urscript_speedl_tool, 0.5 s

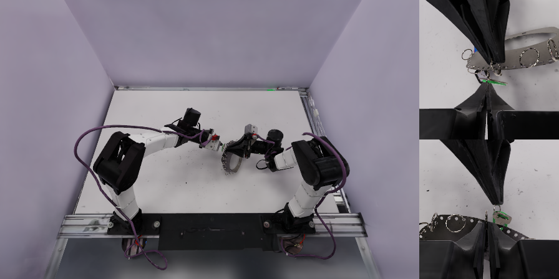R 90 753 410, -98 7 18, 18 6 98, 2. L 49 744 426, 90 43 -9, -30 45 -84, 2. Camera 854, 0 86 52, 100 0 0

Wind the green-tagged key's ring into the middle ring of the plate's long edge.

speedl(in_tool([0.000, 0.000, 0.000, 0.00, 0.00, 0.00]), a=5) # right
rq_move(255) # right
speedl(in_tool([0.001, 0.001, 0.000, 0.00, 0.00, 0.00]), a=5) # left
rq_move(255) # left
